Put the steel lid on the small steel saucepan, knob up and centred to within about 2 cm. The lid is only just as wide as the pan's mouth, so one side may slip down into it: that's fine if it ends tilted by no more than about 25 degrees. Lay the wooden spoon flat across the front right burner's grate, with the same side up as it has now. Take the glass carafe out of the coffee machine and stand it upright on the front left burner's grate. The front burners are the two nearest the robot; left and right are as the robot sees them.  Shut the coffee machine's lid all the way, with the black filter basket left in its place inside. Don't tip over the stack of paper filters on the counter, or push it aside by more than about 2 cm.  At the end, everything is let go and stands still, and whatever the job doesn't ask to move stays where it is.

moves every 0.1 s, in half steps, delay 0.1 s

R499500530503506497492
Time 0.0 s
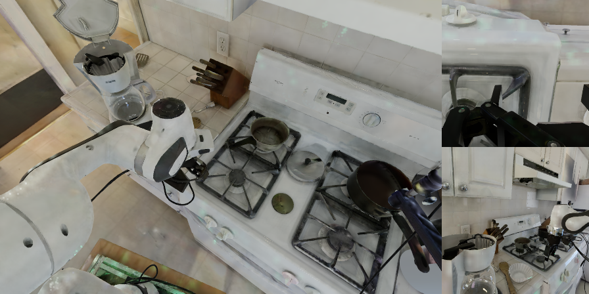C556 R474671336500600506415497553089e428565229

R495500560505512496492
R493502588508516493494
R493502584506514493500
R494502592504516494500
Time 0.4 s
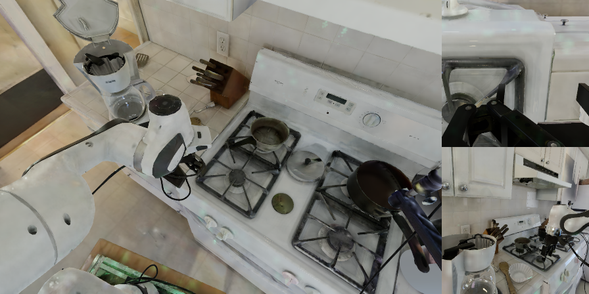C556 R473671344503600509418497557080e429565233

R496502598504518494500
R498500608503520492500
R501502592504516494500
R500504594503518492500
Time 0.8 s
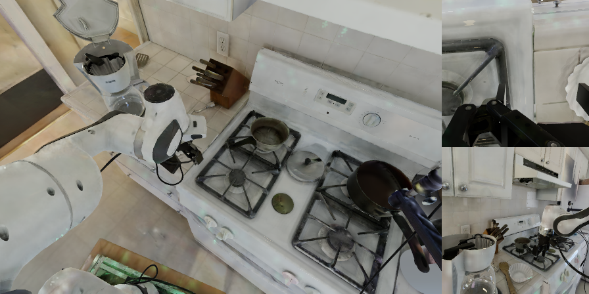C556 R471671358507599512423498564080e432565243

R500504596505518492500
R497502606505520490500
R498502591505516492500
R500502594503516492500
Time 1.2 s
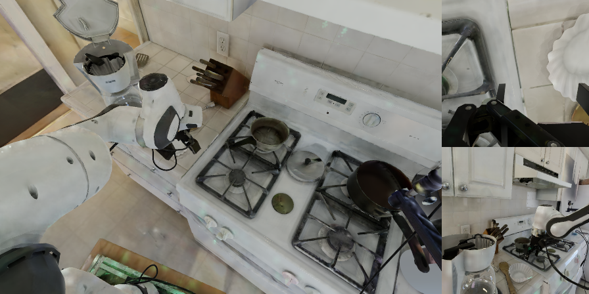C556 R470671368511598513428499570080e435565251

R501504598505518492500
R501502609505520492500
R501504592504516494500
R496508596504518494500
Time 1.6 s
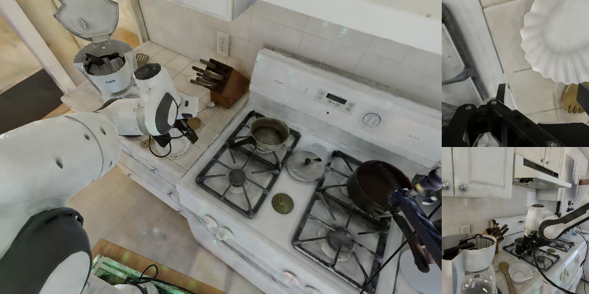C556 R469672380516598515434500575080e438567260

R495510598503520492500
R492510604503520492500
R492510591500518496500
R489514579500516496500
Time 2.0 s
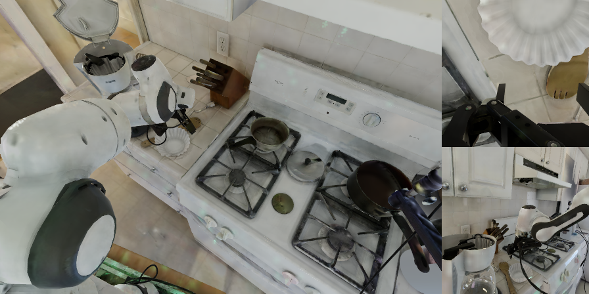C556 R467673393520597516440499580080e440570270

R491514566498516494500
R489514556498514494500
R490512547498512494500
R493510539498512494500
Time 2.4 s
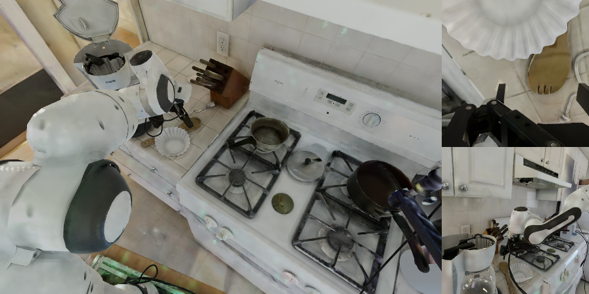C556 R465675401523596517445499584080e442573277

R497506531498510494500
R499504526499510496500
R500504523499508496500
R500504522496508495500
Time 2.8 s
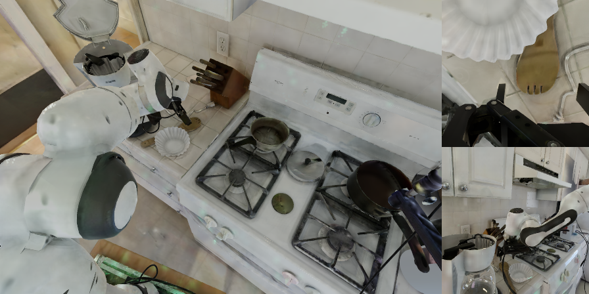C556 R464676405524596517448498585080e442575281

R500506522496508495500
R501504519496506495500
R503502514497504497500
R507500508497504497500
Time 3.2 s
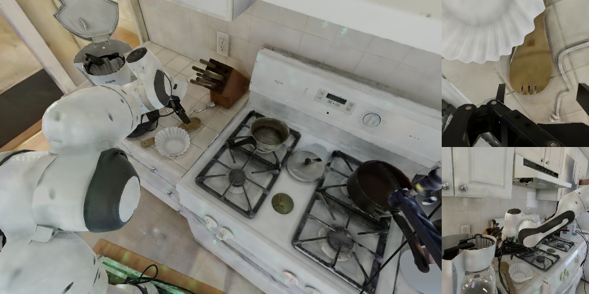C556 R462677408525595517449498586080e443577283

R510500503497504497500
R509498501497504497500
R509500501497504497500
R507500502
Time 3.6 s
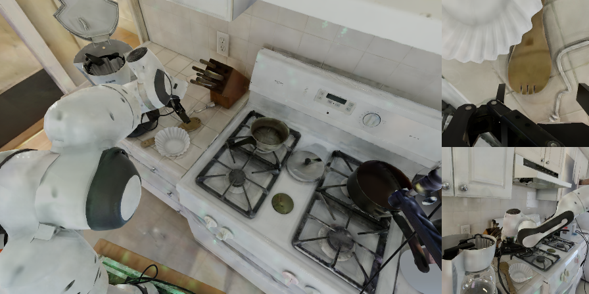C556 R463677408526595516450499587080e443577284

hold
hold
hold
hold
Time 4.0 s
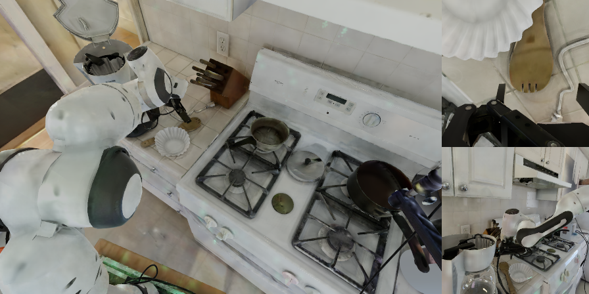C556 R464677408527595515451500587080e443578285

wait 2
R509526501
R519554504
R522566507500498500500
R521572511
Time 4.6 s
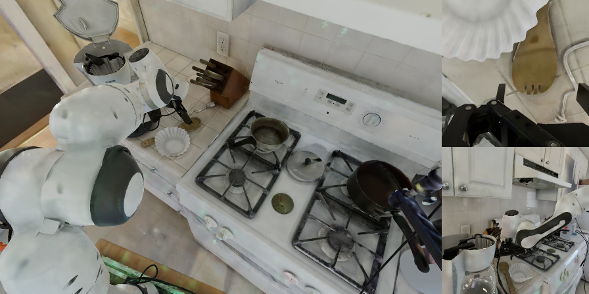C556 R466682407527595513451502587080e443579287

R516568515
R511554517505496502500
R508540516507498502500
R504526516507498502500
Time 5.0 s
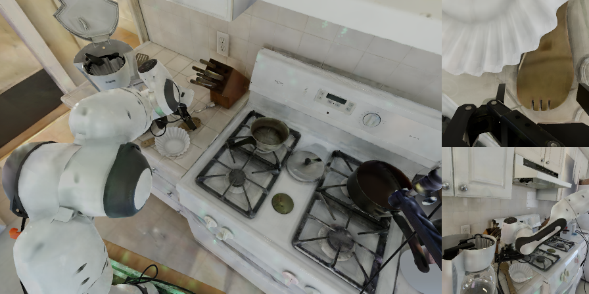C556 R468691408527595512451503587080e445582290

R503516514507498502500
R501510513507498502500
R501508513507498502500
R500506511507498502500
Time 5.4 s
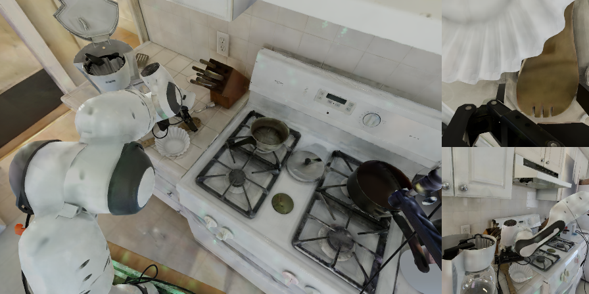C556 R469693409528595512451503587080e446583292

R498504511505498502500
R498502511505498502500
R498502511505498502500
R497502510505498502500
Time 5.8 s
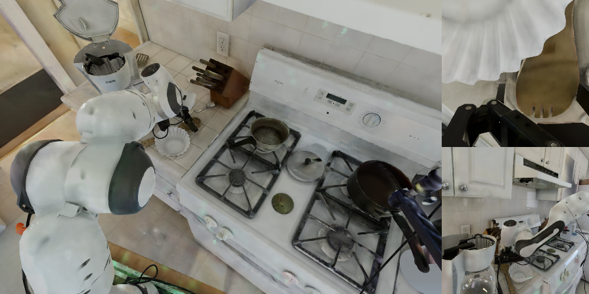C556 R469694409527595513451502587080e446583292

R498502507
R500502504
hold
hold
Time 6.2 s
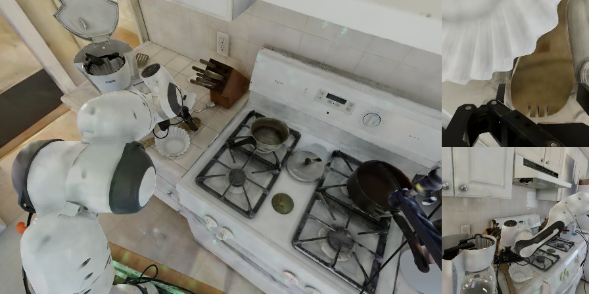C556 R469694410527595515450501587080e446583292

R500500496500500500460
R500500496500500500460
R500500496500500500460
R500500496500500500460
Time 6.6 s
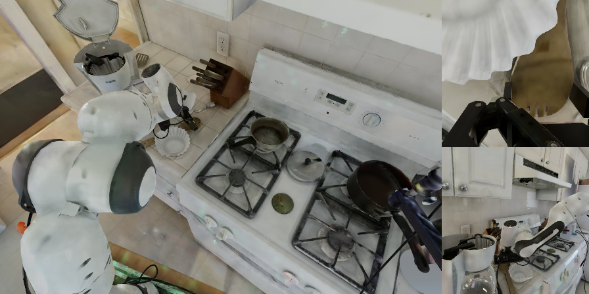C556 R469694410527595515450500587063e446583292

R500500496500500500460
R500500496500500500460
R500500496500500500460
R500500496
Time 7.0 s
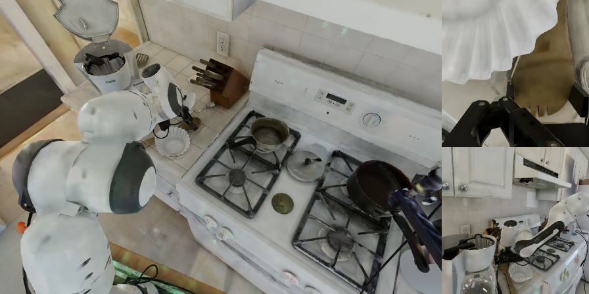C556 R469694411527595515450500587063e446583292

R500500496
R499500496
R499500496
R495494504500498500490
R490488512
R481474524500494500490
R473458536500492500490
R470426535500490500490
R470400528498490501490
R472378506496494500490
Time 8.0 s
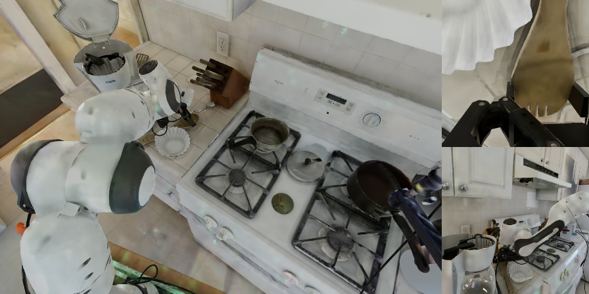C556 R466688415526595518447498585063e445582291

R473366487494496500490
R477398483494496500490
R481436484493498503490
R484472491493498503490
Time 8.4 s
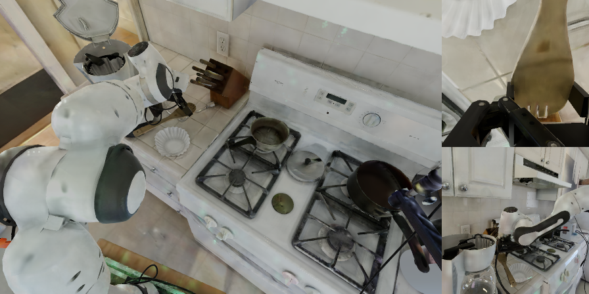C556 R465672414527594519446498584063e443579286

R485494495493498503490
R486500497493498503490
R486498497493498503490
R487496501494498502490
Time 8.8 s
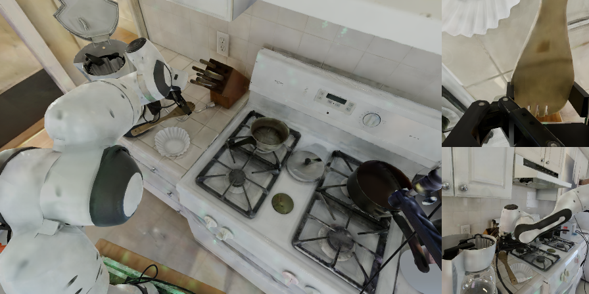C556 R464672412527595518446499584063e443578285

R491494505
R497494508
R501496508
R503500507
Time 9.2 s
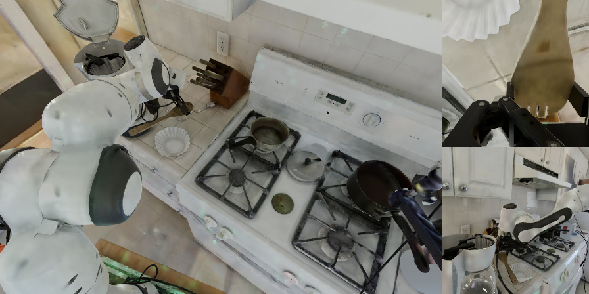C556 R463671412526595516446500584063e442578286

R502502506
R501504504
hold
hold
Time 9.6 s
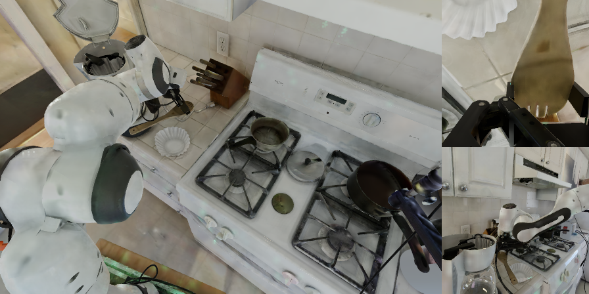C556 R463671413526595516446500584063e443578286

hold
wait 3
R524496480500496500490
R548496463500492500490
R557494453500490500490
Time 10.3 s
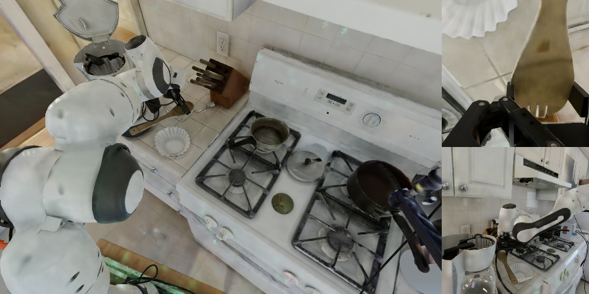C556 R464671413526595516444501583063e443578286

R571492439502488499490
R572492432504486499490
R574492425504486499490
R555494436506488498490
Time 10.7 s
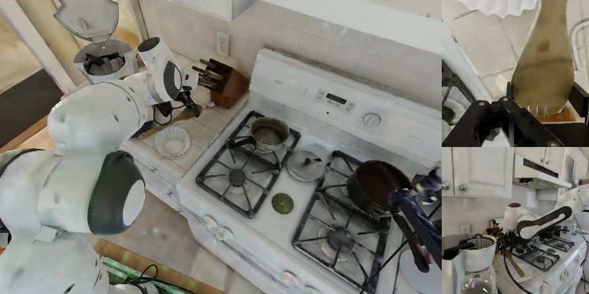C556 R476670406525596516440503580063e445576282

R554494434506488500490
R557494431506488500490
R566492426506486500490
R556492438506490500490
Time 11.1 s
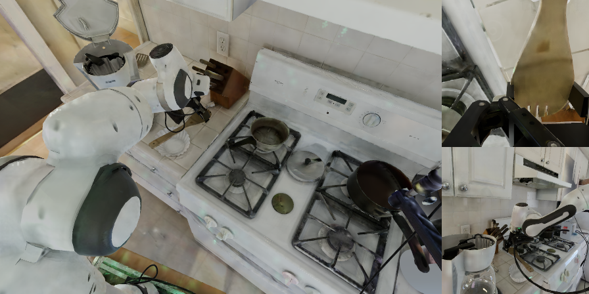C556 R485670399524596517435502576063e445573276

R557492436506490500490
R559492435506488500490
R565492430506488500490
R554492439506490500490
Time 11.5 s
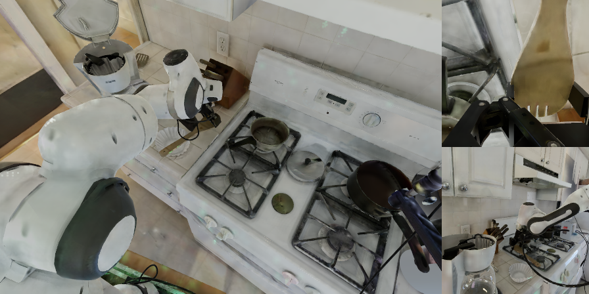C556 R496668391522596519431501572063e446571270

R556492438506490500490
R557492436506488500490
R566492432506486500490
R554494441506490500490
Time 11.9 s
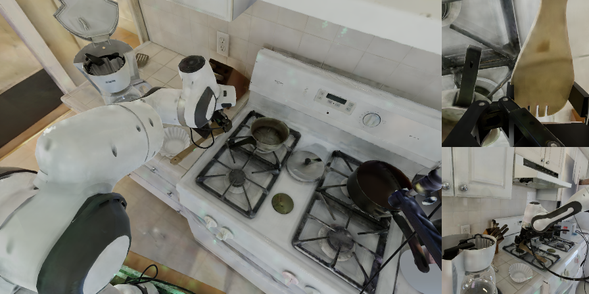C556 R505667383519596520427500568063e446570267

R558496439506490500490
R559496437506488500490
R568498431506486500490
R555496443506490498490
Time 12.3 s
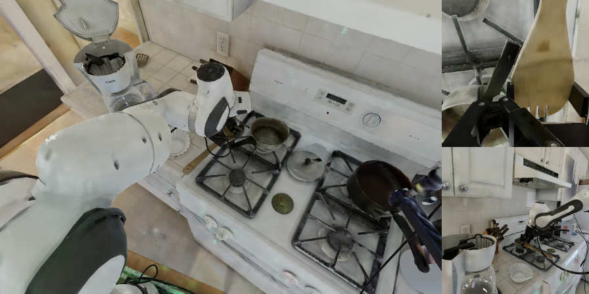C556 R514667376516596522423498564063e447569264

R559500441506488498490
R558502439506486498490
R567506434506484498490
R557504442505490496490
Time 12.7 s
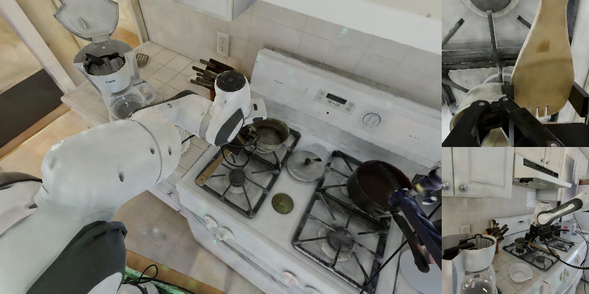C556 R523668369513596523418497558063e448569262

R559506441505490496490
R561510440505488496490
R569514435505486496490
R558512444505490496490
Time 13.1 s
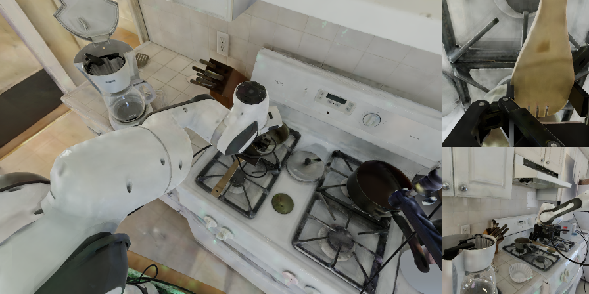C556 R531669363511596525415497553063e450569261

R562516444502490495490
R565520445502488495490
R574524442503486497490
R563520452503490497490
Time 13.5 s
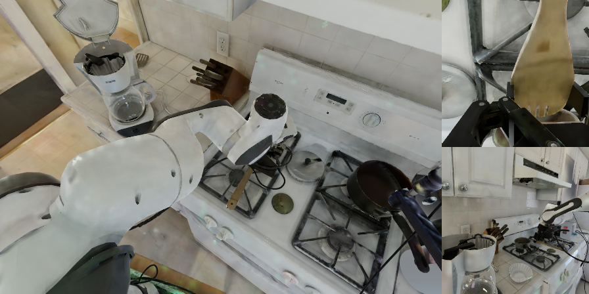C556 R539670355510596526411497546063e452569260

R570520452503490497490
R574518453502490495490
R583518449500488496490
R572514458500492496490
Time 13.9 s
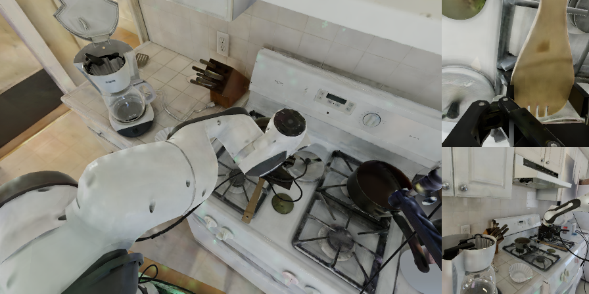C556 R548673348509596527409497541063e455570261

R575516454501492497490
R574518453500492500490
R582520445500490500490
R568516455500492500490
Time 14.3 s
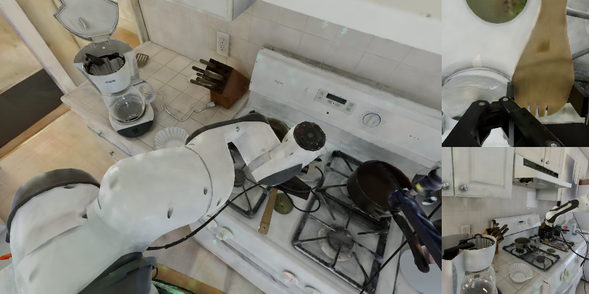C556 R558675341508596528407498536063e459571262

R572516453499492498490
R574518453499492498490
R583518447500490500490
R568516455500494500490
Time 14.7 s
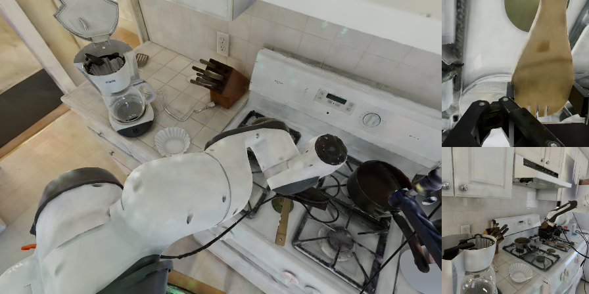C556 R567678335507596528405498531063e464574263

R574518453500494500490
R576520452500492500490
R584520446500490500490
R572518453500494500490
